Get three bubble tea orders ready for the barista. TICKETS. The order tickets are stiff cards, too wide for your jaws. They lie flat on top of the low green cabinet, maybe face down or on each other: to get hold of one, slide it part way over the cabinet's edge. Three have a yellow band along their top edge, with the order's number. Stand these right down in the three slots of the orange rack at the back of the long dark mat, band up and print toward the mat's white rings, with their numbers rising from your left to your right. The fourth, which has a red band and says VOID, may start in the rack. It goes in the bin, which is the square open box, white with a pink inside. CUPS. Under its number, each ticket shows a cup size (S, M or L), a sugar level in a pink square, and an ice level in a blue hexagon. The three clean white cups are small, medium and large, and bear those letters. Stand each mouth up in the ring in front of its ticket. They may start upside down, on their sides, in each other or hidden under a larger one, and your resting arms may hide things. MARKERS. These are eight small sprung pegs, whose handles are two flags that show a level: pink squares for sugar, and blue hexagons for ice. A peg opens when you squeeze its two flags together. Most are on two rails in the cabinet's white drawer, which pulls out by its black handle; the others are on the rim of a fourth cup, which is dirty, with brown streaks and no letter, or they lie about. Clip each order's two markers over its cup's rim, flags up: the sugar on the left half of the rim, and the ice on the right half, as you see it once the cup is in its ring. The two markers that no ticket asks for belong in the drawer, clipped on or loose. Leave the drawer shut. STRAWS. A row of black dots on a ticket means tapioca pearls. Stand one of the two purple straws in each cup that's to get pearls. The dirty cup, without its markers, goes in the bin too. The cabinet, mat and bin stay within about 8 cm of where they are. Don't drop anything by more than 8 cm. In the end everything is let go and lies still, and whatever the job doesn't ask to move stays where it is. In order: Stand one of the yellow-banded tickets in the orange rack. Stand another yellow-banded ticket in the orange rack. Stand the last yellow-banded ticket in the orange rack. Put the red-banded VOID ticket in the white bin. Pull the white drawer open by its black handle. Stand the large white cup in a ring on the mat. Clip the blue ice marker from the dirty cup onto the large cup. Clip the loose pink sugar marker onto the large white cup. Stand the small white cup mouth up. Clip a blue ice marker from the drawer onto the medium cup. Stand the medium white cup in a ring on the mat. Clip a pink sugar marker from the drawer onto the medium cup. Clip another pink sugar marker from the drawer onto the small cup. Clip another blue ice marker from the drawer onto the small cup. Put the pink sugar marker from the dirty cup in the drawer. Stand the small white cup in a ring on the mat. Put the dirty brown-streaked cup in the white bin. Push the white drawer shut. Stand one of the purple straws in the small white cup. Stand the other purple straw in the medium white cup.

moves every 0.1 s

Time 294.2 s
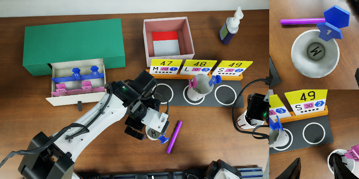C569 R597666307510577563598503480037 L516693290546587480455503411097

L500506499496501499500
L500507499496500499500
L500506498496500500500
L500504497
L500502498
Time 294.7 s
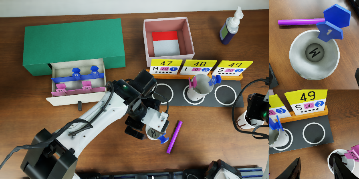C569 R597666307510577563598503480037 L517694290546586477454501411097

hold
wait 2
L502508499
L505514498
L507521496
L507524491
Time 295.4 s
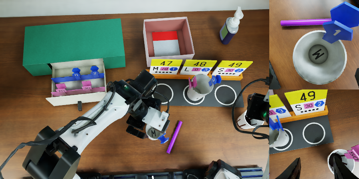C569 R597666307510577563598503480037 L518697291548585478454502411097

L506523489498499502500
L504517490
L503514491498499502500
L503514492499499502500
L504515491499499503500
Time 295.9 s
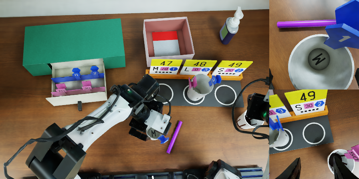C569 R597666307510577563598503480037 L520701290548585478454503411097

L503516490498499503500
L503516491499499503500
L502516492499499503500
L501513492499499503500
L500510494499499503500
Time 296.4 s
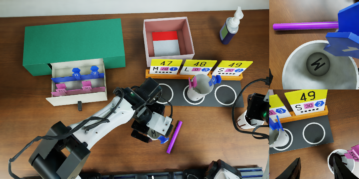C569 R597666307510577563598503480037 L522704289548585477455502411097

L499509494499499503500
L499508494
L499507495
L499507495
L499507496
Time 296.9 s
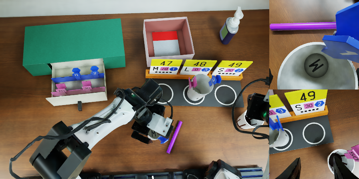C569 R597666307510577563598503480037 L522705288547585477455501411097

L498505498
L499503499
hold
hold
L500500500500500500495
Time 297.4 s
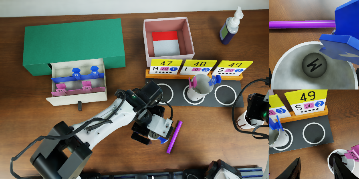C569 R597666307510577563598503480037 L522706288546586477455500410096

L500500500500500500495
L500500500500500500490
L500500500500500500490
L500500500500500500490
L500499500500500500490
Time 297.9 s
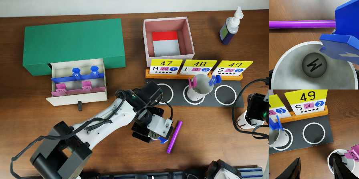C569 R597666307510577563598503480037 L522706288546586477456500410080

L500500500500500500490
L500500500500500500490
L500500500500500500490
L500500500500500500495
L500500500500501500495
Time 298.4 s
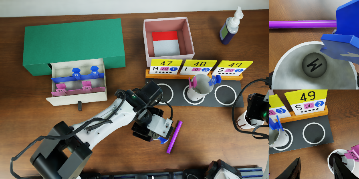C569 R597666307510577563598503480037 L522706288546586477456500410074

L500494500500500500495
L500489500500500500505
L500482500
L502474502
L505475505503500497500
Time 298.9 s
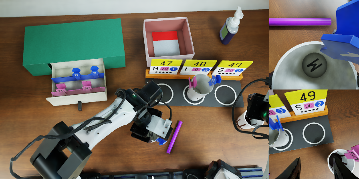C569 R597666307510577563598503480037 L520705286543587474456495410074

L508477507504501495500
L507480506504500495500
L506481506504500495500
L506481505504500496500
L506481505504500496500
L505483505503501496500
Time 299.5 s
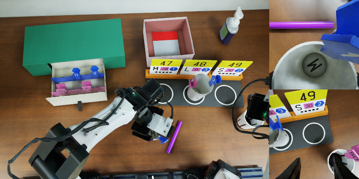C569 R597666307510577563598503480037 L521702287545586477456499410074

L503489503502500497500
L501496501
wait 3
L503499509500495499500
L506498519500489499500
L510497532500482498500
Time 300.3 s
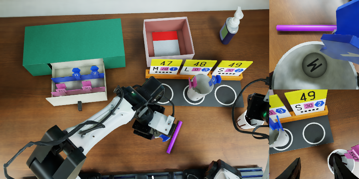C569 R597666307510577563598503480037 L523699290548585480459502409074

L511498543500476498500
L509502548499472499500
L508508548497471501500
L507510549496470502500
L507510550497469502500
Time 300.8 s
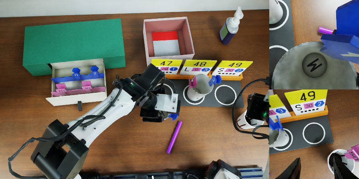C569 R597666307510577563598503480037 L529695306556583498489505401074

L506509551497469502500
L506509551497469501500
L502510539498476502500
L500512536498477502500
L501513535498479502500
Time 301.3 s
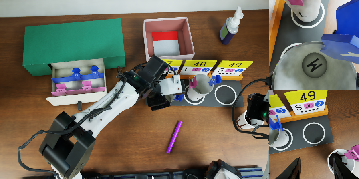C569 R597666307510577563598503480037 L533694320556582513517504402074

L501513533498481502500
L499517530498483503500
L498519527498485504500
L498518525499487503500
L496520520498490504500
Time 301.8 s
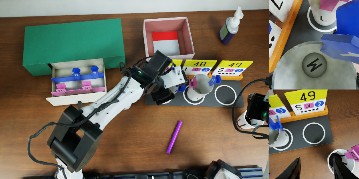C569 R597666307510577563598503480037 L535696327553583519532501405074

L495521516498492504500
L495521514499494504500
L495521512499494504500
L495521512499495504500
L495522511499495504500
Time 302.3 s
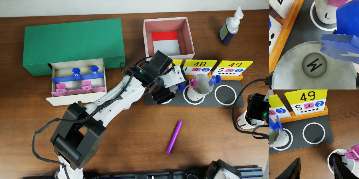C569 R597666307510577563598503480037 L535699328551584519534500406074

L495522511499496504500
L495519511499496503500
L495516510499496503500
L496514510500496503500
L496514510500497503500
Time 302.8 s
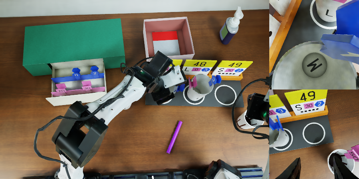C569 R597666307510577563598503480037 L534701328550584518535499406074

L496514510500497503500
L496512509500497502500
L497506507
L499501504
hold
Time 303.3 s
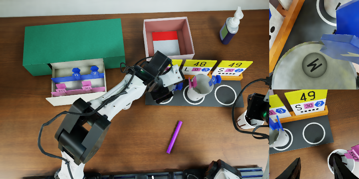C569 R597666307510577563598503480037 L533704330548586519538500407074

hold
hold
L500500500500500500525
L500500499500500500525
L500500499500500500514
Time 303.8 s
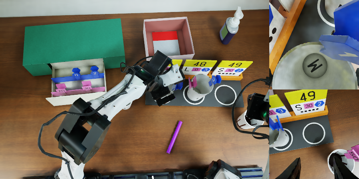C569 R597666307510577563598503480037 L534704331548585520538500407097

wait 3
L498496498
L496492497501500499500
L494485497502500498500
L491479495503499498500
L490473494504499497500
L489469493505499497500
L489465493504499497500
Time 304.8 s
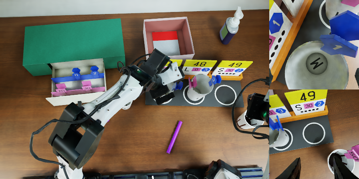C569 R597666307510577563598503480037 L532697331551583524539503408097

L489463493502499498500
L491472493
L496479497
L499483498503500498500
L498484498
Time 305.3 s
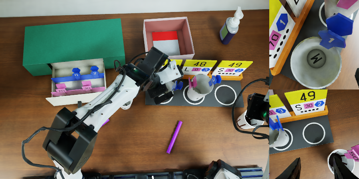C569 R597666307510577563598503480037 L530693330550583524539503408097

L498485498
L498485498
L498487498
L498493498
hold
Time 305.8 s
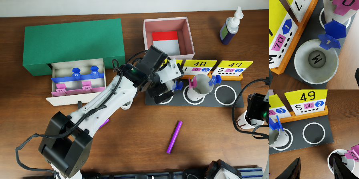C569 R597666307510577563598503480037 L530688329552581526539504408097

L499503499
L499502500
L499503499
L499502499
L500502499
L500502500
L500502500
L500502499
L500502499
L485502499499501502495
L470501500499502504495
L470500500500503503490
L469497499501505502490
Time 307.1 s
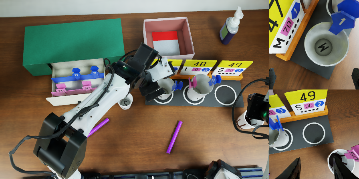C569 R597666307510577563598503480037 L521689331548584526541505409087

L467498495500507503490
L461500494499507504490
L473499496500507502490
L474499496500507501490
L470500494499508502490
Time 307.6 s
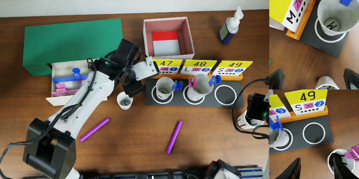C569 R597666307510577563598503480037 L506688331543587524538506408068

L462501494499508502490
L474499496500507501490
L475499495501508501490
L471500494500508501490
L462500495499508502490
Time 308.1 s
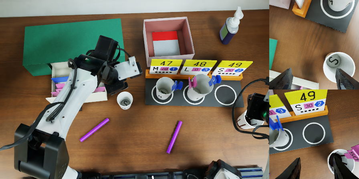C569 R597666307510577563598503480037 L491688330539590521535507406049

L474500496500507501490
L476500497501508501490
L473499496501509501494
L463499496500508502500
L475498498501507501500
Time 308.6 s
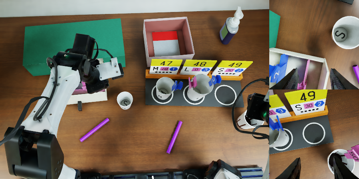C569 R597666307510577563598503480037 L475689329535592517531506405038

L476497500502508501500
L472497500502508501500
L463496502502508502500
L475495504503507501500
L475497506503508501500
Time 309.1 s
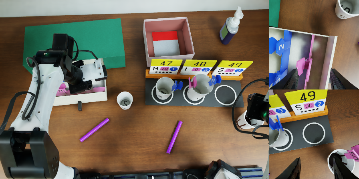C569 R597666307510577563598503480037 L462689328532594515527507404038

L471500505502508502500
L462502506501507503500
L473504506501507502500
L472508505500507503500
L468510504499507503500
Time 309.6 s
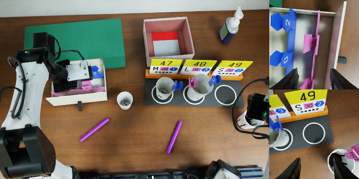C569 R597666307510577563598503480037 L448688328529594515522509403038

L462511505499507504500
L470510505499506503500
L476511505500507503500
L480511504500506502500
L480512504499505502500
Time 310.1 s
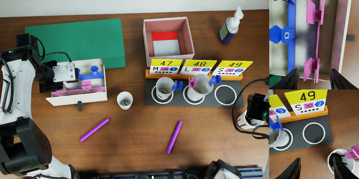C569 R597666307510577563598503480037 L436691328525596514518509402038

L483512504499504501500
L486511505499504501500
L489510505499504501500
L490509505499504501500
L491508505500503500500
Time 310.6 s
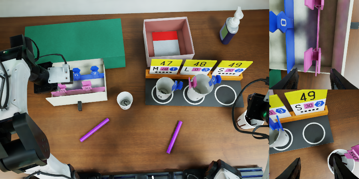C569 R597666307511577563598503480037 L431693328523596512515509402038

L491508505
L491509505500502500500
L493509506
L496508506
L498507506
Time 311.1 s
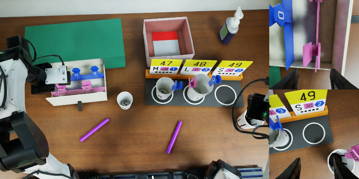C569 R597666307511577563598503480037 L429694328523597512515509401038

L498506507
L498506507
L498506507
L499505505
L500502503
